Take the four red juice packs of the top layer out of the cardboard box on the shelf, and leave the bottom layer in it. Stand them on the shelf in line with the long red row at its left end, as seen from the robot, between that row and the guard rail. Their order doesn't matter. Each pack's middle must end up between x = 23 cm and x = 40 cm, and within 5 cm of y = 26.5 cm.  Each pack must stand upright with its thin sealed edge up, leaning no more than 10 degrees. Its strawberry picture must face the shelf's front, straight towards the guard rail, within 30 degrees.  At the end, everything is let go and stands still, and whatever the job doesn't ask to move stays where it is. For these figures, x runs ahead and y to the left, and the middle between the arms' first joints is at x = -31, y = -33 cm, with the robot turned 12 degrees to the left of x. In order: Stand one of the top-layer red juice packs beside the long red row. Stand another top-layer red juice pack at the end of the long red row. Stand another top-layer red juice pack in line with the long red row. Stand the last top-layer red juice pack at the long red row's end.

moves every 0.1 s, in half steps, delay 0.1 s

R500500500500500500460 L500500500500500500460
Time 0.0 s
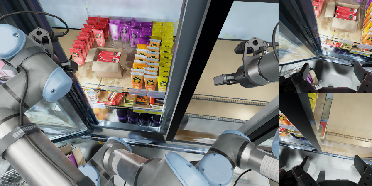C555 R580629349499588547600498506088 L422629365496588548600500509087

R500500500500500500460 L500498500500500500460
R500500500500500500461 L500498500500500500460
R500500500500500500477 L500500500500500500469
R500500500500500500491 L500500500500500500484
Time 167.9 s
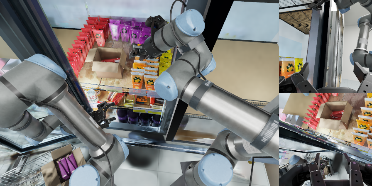C555 R493632387445576535584549526049 L467693357591462516514491401087

done
